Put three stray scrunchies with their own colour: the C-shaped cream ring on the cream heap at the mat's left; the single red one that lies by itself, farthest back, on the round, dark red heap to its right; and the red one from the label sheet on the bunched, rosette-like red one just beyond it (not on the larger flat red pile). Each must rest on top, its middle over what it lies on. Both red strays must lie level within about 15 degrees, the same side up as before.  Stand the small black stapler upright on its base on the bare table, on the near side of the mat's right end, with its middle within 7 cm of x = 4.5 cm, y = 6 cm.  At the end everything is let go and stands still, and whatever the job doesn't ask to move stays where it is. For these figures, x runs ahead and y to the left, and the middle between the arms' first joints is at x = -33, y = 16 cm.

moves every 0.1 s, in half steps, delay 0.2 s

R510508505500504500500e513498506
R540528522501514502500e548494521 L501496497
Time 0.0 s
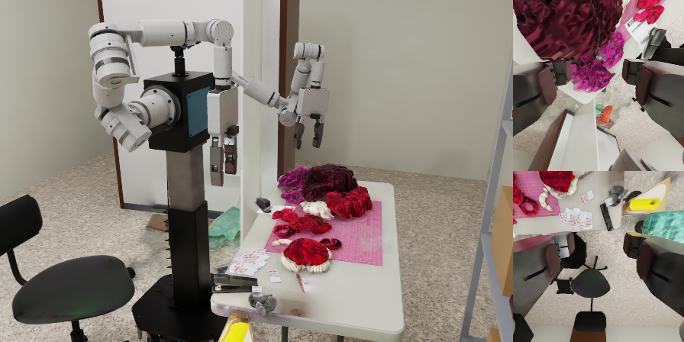C521 R471632590498600498466497406101e399525566 L558664781490599498412490453102e543622820

R572558539502528506500e597496539 L503496497
R602592556499538509500e637506560 L502496499
R620626571496544508500e665522582
R630654586496548506500e673544600
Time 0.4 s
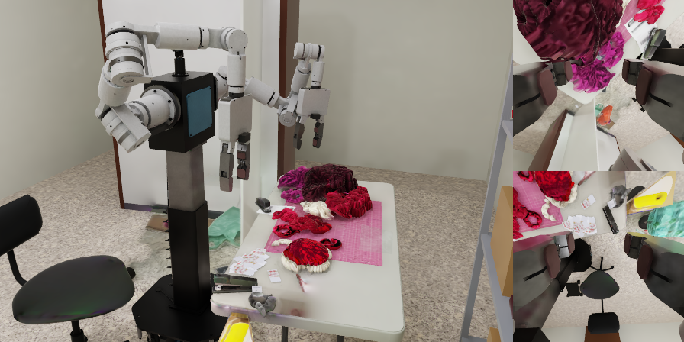C521 R486644596495600499447496415101e415527574 L558664781490599498412490453102e543622820

R631672601495548504500e673566615
R627682617495542498500e658586627
R612678629496538495500e631596629
R590662635498532494500e603598624
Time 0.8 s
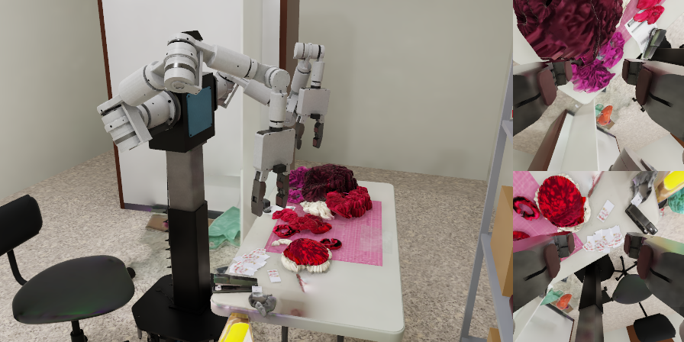C521 R515679617494600498420494440101e448539595 L558664781490599498412490453102e543622820

R570636632499524492500e572588610
R547600615502516493500e545566586
R524556572502508495500e521538552
R509520531e508512521
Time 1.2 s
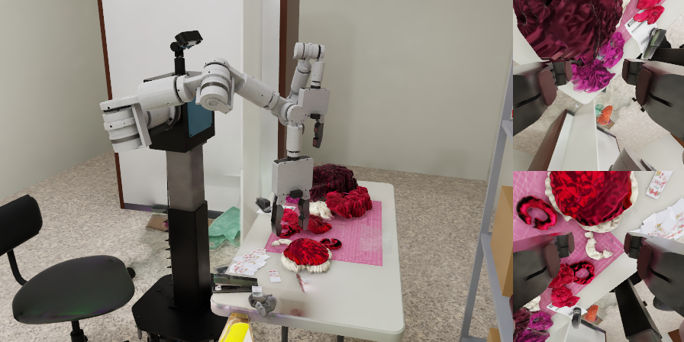C521 R531709643499600499409499458101e466555616 L558664781490599498412490453102e543622820

R503502508
R503498503
R501498504
R502498506
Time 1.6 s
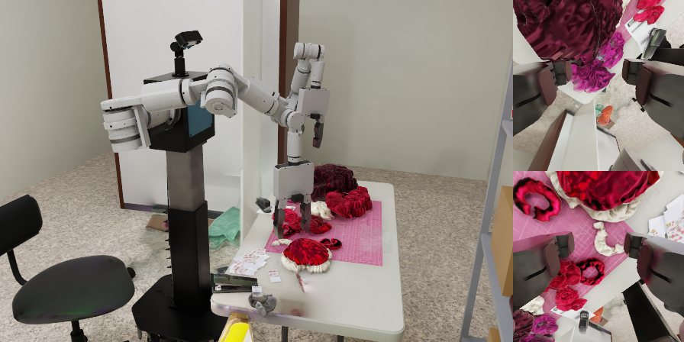C521 R532712647500600500409500459101e468559621 L558664781490599498412490453102e543622820

R504498505
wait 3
R497512499500500500476
R497524497500502500476
R497526497
R497526497500502500480
R497526497500502500478e508522486
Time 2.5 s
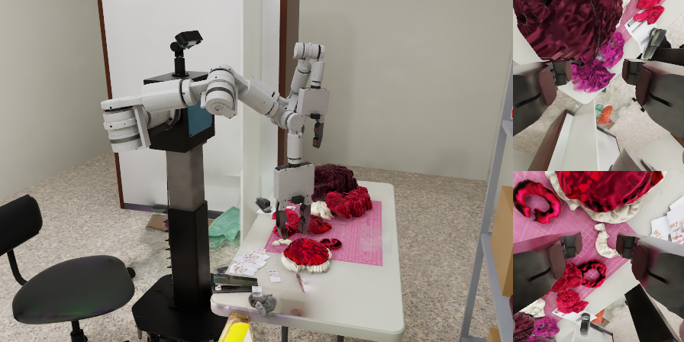C521 R532715646500600500408500461068e469561620 L558664781490599498412490453102e543622820

R497524497e508522482
R496526501
R498526501
R498520501501500502496
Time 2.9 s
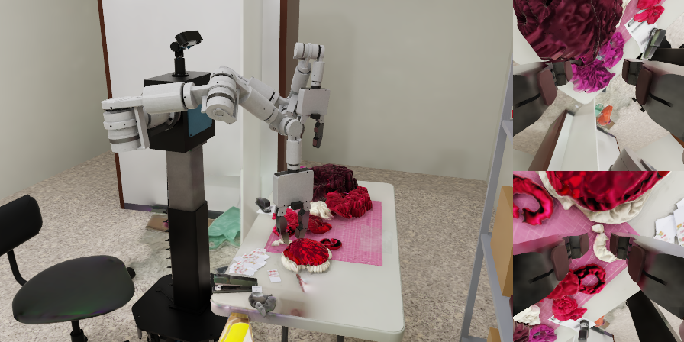C521 R532720646500600500408500461054e470564619 L558664781490599498412490453102e543622820

R496516501
R495512504500500500490
R493508505500500500489
R484504504e499496485
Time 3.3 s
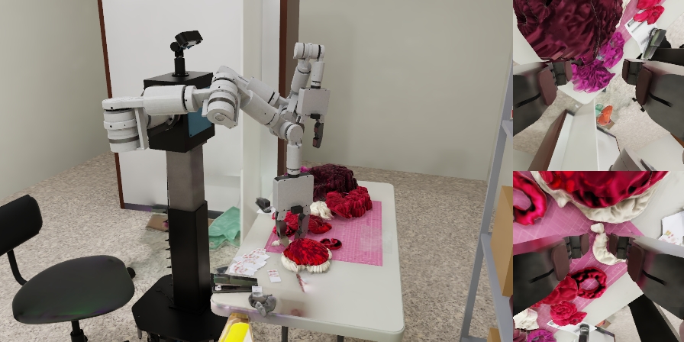C521 R531724646500600500408500461033e471566618 L558664781490599498412490453102e543622820

R474500505500500500507e496488482
R472500506
R477498502500510500500
R474500503500518500500
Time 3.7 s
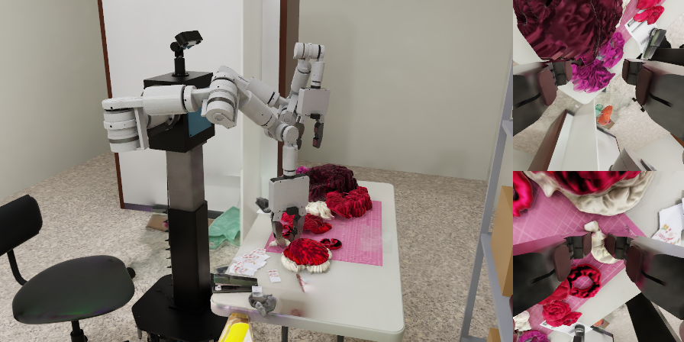C521 R526725648499600500408499461037e470564617 L558664781490599498412490453102e543622820

R474500503500520500500
R483498500498512501500
R484498502498512501500
R477500506500518500500e495488491
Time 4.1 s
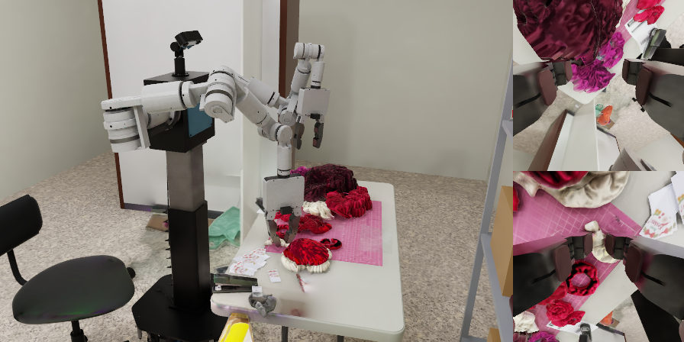C521 R522725648499600500404499473036e469561618 L558664781490599498412490453102e543622820

R474500505499518498500e494486489
R482500504500512500500
R482498502500512500500
R477500506500518500500
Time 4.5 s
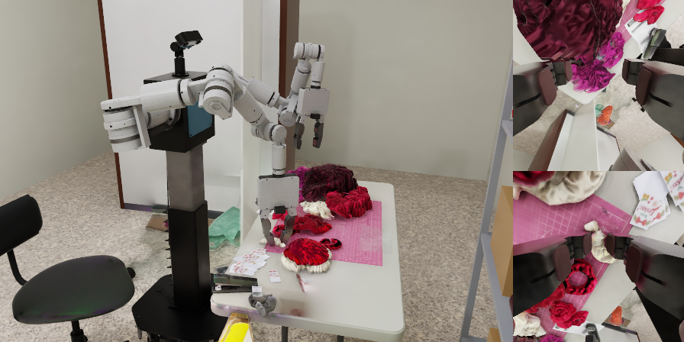C521 R517725650500600500401500486036e467558618 L558664781490599498412490453102e543622820

R470500507500520500500
R482500504500514500500
R482498502498512501500e496492500
R477500506500518500500e494488500
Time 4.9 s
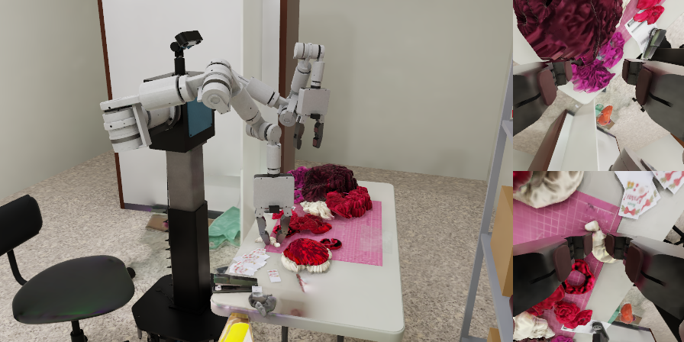C521 R512725651499600500400499499036e466555620 L558664781490599498412490453102e543622820

R473500508500520500500
R482500502500514500500
R482500504500512500500
R477500508500518500500
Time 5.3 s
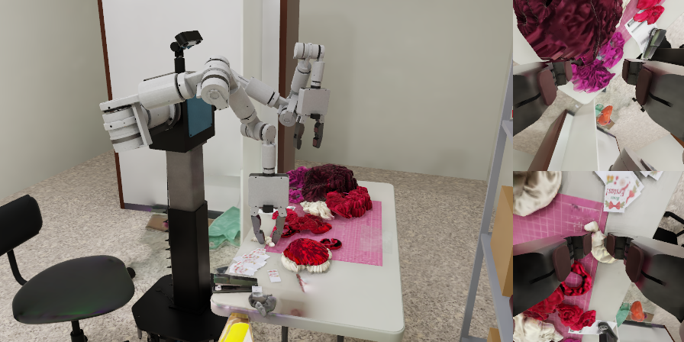C521 R507725652499600500401499512037e465552622 L558664781490599498412490453102e543622820

R474500512500520500500e494490507
R483500506500512500500e499496496
R484500508500512500500
R481500511500520500500
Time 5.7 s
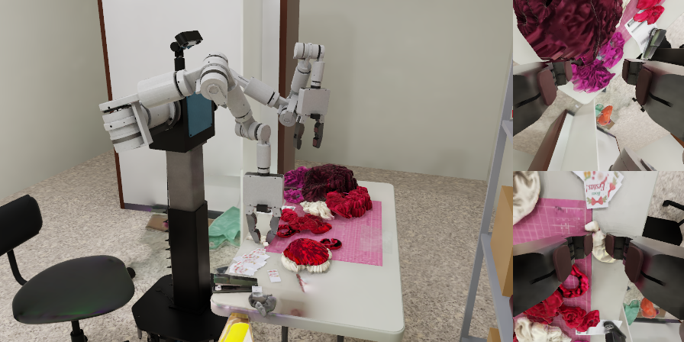C521 R502725654499600500403499526035e463549625 L558664781490599498412490453102e543622820

R477500513500522500500
R487500505498512501500
R487500505498512501500e499498496
R480500514500520500500e496494500
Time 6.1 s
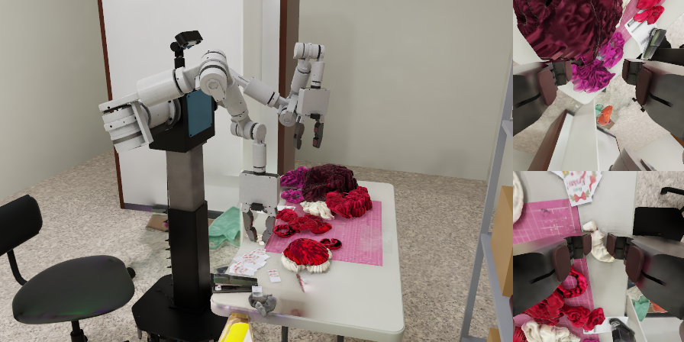C521 R499725657499600500407499538038e462548627 L558664781490599498412490453102e543622820

R478500515502518499500
R478502510499522498500
R476500509498526501500
R482500509500518500500e496494506
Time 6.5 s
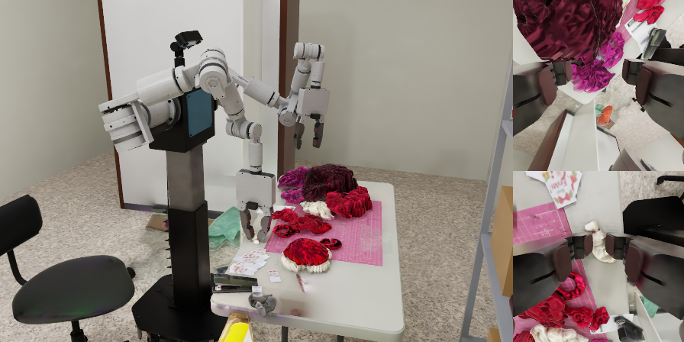C521 R495725659500600500415500552033e461546629 L558664781490599498412490453102e543622820

R483500511500520500500e495494504
R475500513500526500500
R485500510500518500500
R497496499500506500505
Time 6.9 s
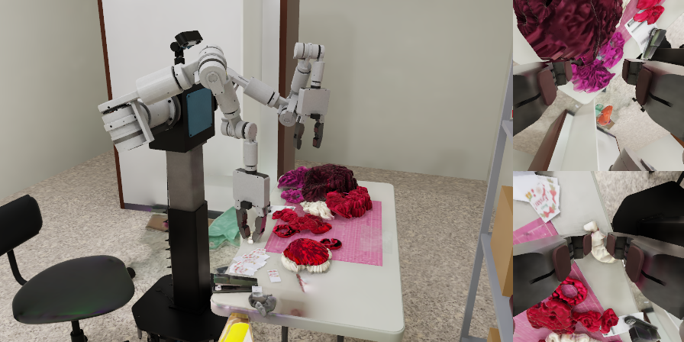C521 R490725662500600500426500567038e460545633 L558664781490599498412490453102e543622820

R505492496500502500506
R503482497e500494472
R500474500500500500505e496490467
R503482503502500499506
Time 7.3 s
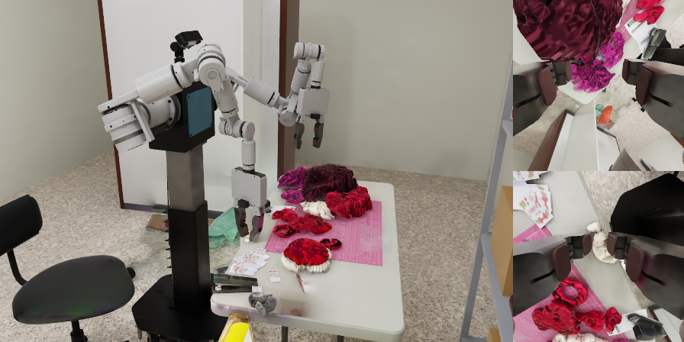C521 R490723661500600500428500569039e458543634 L558664781490599498412490453102e543622820

R496492508500514500509
R492494514500530500508
R493494515500534500509
R495496515500534500510
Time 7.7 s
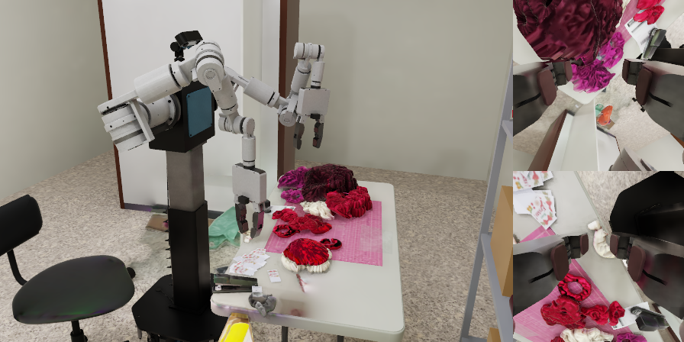C521 R488720663499600500439499579053e457541633 L558664781490599498412490453102e543622820

R491496516500532500509e496496512
R493494515499532498511e495496508
R491494516500534500509
R490494514500532500512
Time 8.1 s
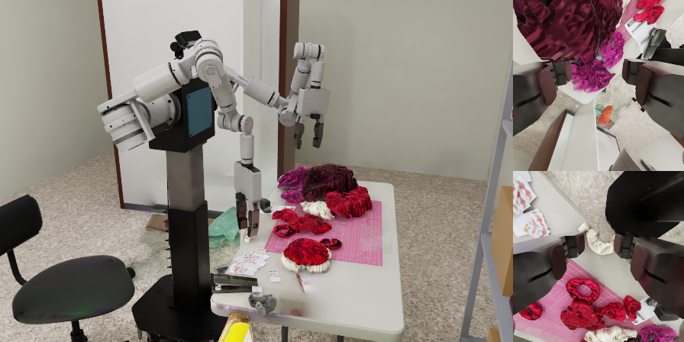C521 R487719666500600500460500592062e456540637 L558664781490599498412490453102e543622820

R495496510500518500500
R496498508498516501510
R493498511500522500509
R497496510500520500500e500500496
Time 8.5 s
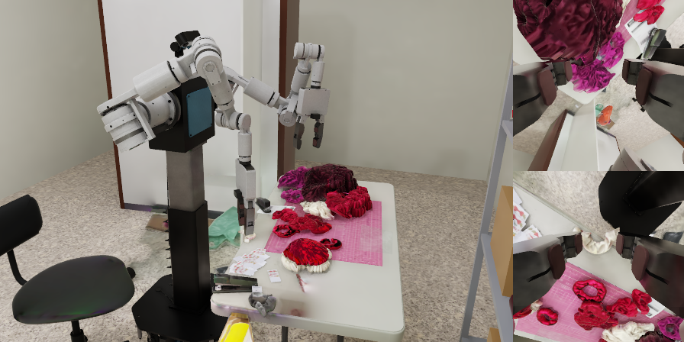C521 R486718669500600500478500597079e454538640 L558664781490599498412490453102e543622820

R496496508500518500511e504502492
R493498511500518500509
R495498508500518500500
R496498508500514500500
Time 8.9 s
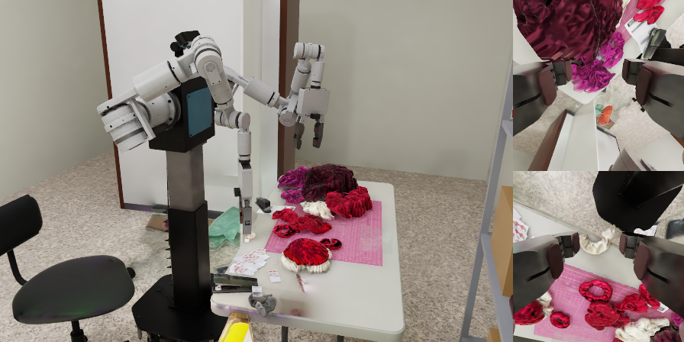C521 R484718670499600500493500600086e454538641 L558664781490599498412490453102e543622820

R498498507500514500508e504502492
R498498507500514500508e504502488
R496498508500510500500
R498498505500510500500
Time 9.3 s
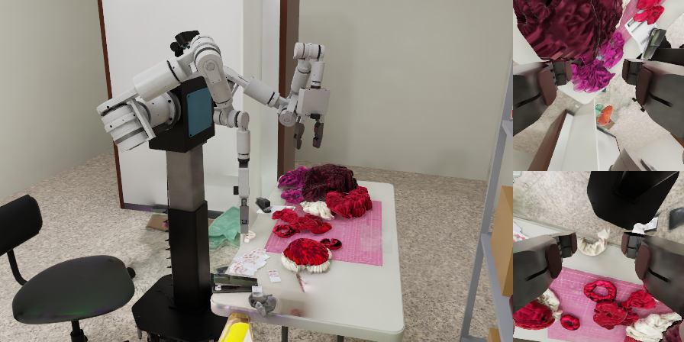C521 R485717672500600500504500600092e453538642 L558664781490599498412490453102e543622820

R498498505500510500500
R497498503500508500500e504502488
R499498503500506500500e508504482
R498500505500506500510
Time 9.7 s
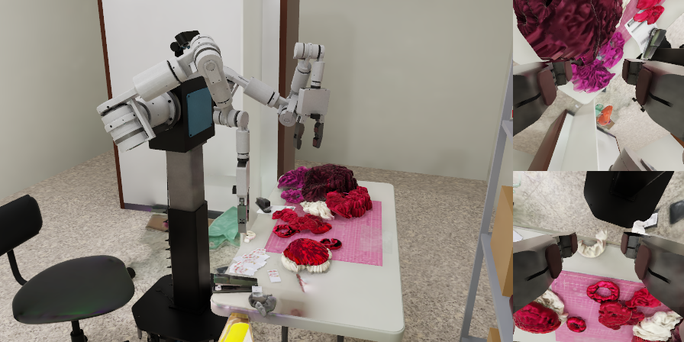C521 R484716673500600500513500599095e453538642 L558664781490599498412490453102e543622820

R498500505500508500507
R500498504500508500500
R500498504500508500500e504502488
R499498503500508500500e506504483
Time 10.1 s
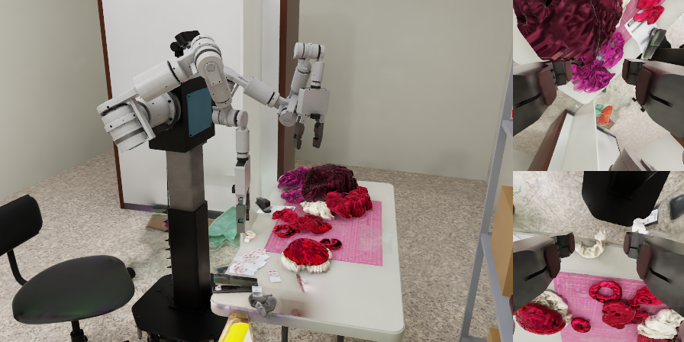C521 R483716674500600500518500598101e454538640 L558664781490599498412490453102e543622820

R496500506502508499500
R496500506500508500500
R497498503500508500500
Re507504485
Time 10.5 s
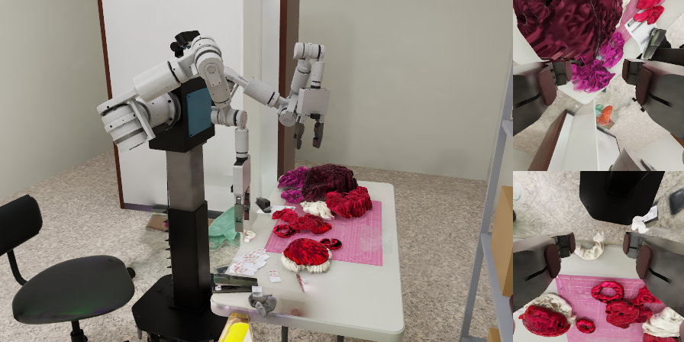C521 R482716675500600500524500597101e454538639 L558664781490599498412490453102e543622820

Re508506482
hold
hold
hold
